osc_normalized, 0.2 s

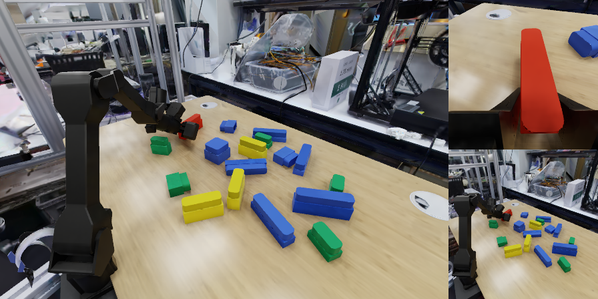R 378 400 22, 71 37 -60, 46 -89 -1, 30. Camera 110 -314 414, 44 71 -55, 84 -55 -4

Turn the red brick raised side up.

[0.007, -0.001, 0.003, 0.000, 0.000, 0.000, 0.37]
